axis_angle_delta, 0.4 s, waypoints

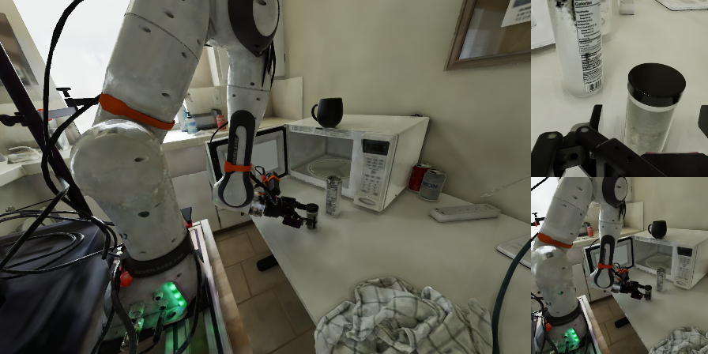R 441 56 56, 85 -41 -33, -43 -90 2, 89. Camera 93 -385 468, 36 84 -42, 90 -43 -9

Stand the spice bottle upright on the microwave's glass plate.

position: 1.1 -0.7 -0.5; rotation: 0.67 0.35 -0.65 1.4
